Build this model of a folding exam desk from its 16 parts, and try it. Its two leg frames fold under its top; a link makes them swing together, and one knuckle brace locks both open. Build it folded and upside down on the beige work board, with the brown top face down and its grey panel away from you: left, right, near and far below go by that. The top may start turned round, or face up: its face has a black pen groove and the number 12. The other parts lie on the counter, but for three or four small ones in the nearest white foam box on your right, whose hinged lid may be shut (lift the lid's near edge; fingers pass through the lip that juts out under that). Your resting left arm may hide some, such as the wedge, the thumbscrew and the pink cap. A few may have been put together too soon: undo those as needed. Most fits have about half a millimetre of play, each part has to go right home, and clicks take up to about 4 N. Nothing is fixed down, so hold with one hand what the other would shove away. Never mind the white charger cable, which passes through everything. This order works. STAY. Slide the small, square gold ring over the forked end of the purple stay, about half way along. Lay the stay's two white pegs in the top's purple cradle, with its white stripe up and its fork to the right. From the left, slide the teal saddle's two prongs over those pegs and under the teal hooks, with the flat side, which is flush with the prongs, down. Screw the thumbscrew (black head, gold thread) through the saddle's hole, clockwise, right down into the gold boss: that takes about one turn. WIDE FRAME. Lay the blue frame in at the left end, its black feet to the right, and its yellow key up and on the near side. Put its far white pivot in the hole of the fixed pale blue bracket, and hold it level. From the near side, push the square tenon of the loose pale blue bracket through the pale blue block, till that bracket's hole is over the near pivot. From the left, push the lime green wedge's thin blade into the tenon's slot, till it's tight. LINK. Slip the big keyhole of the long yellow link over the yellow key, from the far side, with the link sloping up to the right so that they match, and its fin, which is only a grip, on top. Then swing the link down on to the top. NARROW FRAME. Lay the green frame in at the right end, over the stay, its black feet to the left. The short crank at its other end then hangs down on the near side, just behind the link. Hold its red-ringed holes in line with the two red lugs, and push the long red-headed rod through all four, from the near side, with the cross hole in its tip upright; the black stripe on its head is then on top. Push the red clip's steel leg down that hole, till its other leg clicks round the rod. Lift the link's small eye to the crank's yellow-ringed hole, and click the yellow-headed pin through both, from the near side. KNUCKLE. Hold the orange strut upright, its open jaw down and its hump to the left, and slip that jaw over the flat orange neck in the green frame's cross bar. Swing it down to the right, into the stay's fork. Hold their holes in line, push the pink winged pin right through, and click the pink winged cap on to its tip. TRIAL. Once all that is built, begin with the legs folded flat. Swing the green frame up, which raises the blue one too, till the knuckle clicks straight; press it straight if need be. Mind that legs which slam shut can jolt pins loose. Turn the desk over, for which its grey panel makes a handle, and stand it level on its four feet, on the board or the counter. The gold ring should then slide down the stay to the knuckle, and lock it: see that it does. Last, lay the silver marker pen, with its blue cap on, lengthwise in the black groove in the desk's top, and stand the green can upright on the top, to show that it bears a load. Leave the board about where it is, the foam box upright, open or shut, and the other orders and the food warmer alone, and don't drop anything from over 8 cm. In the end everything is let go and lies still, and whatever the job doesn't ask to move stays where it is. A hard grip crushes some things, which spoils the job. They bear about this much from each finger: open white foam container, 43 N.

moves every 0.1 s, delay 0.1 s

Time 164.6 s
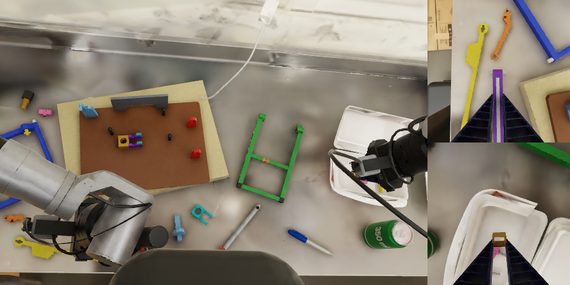C570 R621705303473596494479500598020e616614248 L452707270453588509503491600014e428617281

R467486504502496509490 L515479528511499495490e504474502
R463491504501494510490 L514481526511499495490e506474502
R479495502500496506490 L507488516507500498490
R477495503501497507490 L507488515506500497490
R470492503501496509490 L511484521509500496490
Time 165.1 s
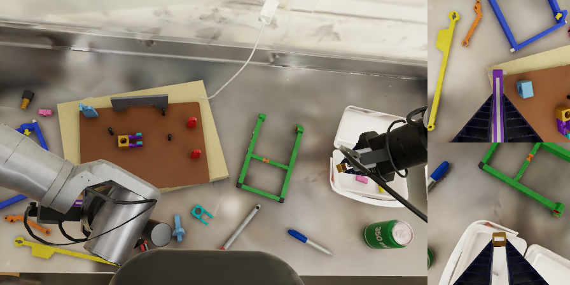C570 R607700306460592495474494596020e616611248 L459699281459589522500476597015e429606281

R464491503501495510490e497497504 L514481526511499495490
R476495503501497506490e498496504 L508488515506500497490e504483500
R479496502501497505490 L508488516506500497490e503483499
R471493502502496509490 L510485523509499496490
R464491504503495511490 L513483527510499495490
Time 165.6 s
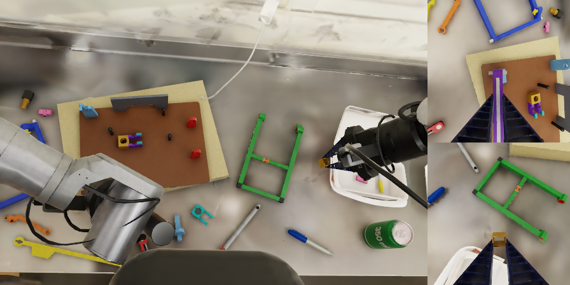C570 R590696308446584495468485594020e615611249 L465691293467587537496460592015e430600281

R478495502501497506490 L508489517506499497490
R477495502501497506490 L509491518507499496490
R469492503502496509490 L513491525509499495490
R462491503503495511490 L515489529510499495490
R478496502502497506490 L510493517506500497490
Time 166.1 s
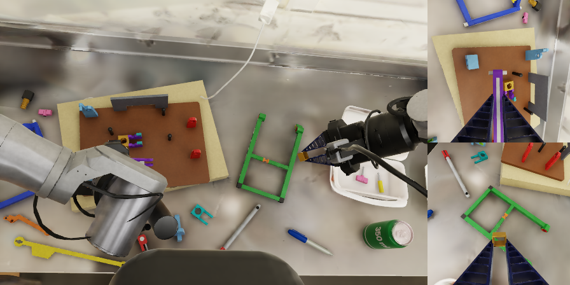C570 R576692310435576494465477591020e614613251 L471686304473583548491448585015e431598281

R477496502502497506490e497498505 L510497518506500496490
R469493503502497509490e496499506 L514498526508500495490e505500501
R465492503502496510490 L514499529509499495490e507503502
R478495502502497506490 L509498518506500497490
R478494502502498506490 L509500517506500497490
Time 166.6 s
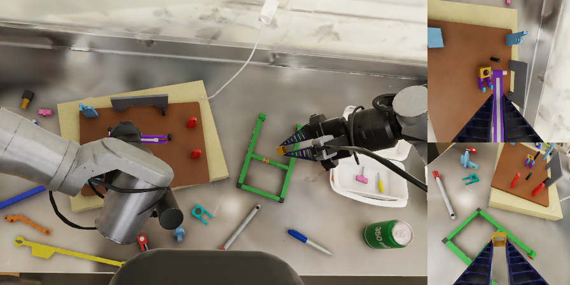C570 R563689312426567494465469588020e613615253 L478685315479578559487438578015e433599281

R470492503503497509490 L513501525508499495490
R463492503504496510490 L514502528509499494490
R477495502502498506490 L508501517505500497490
R477494501502498507490 L502502504
R470492503503497509490 Le499505500
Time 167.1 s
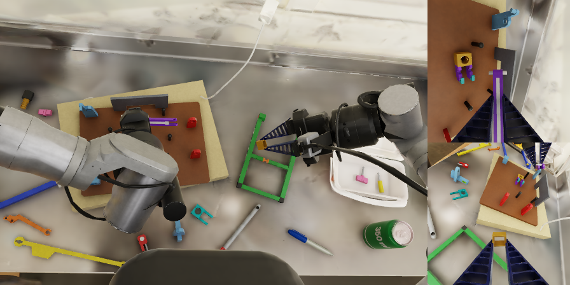C570 R549685314417556494466459584020e611618255 L482685323484574566482432572015e434602282

R464492503504497510490 Le498505500
R478494503503498506490
R478495501502498507490
R469492503503498509490
R464492504504498510490
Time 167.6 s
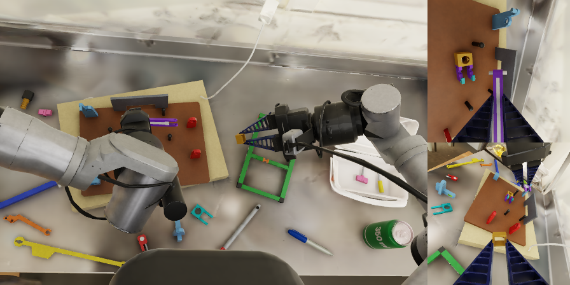C570 R534681316410543494470449580020e608623257 L483685323484574565482433572015e434603282

R478494502503498507490
R478494502502499507490
R471492504503499509490
R466491503504498510490
R479495503503499506490
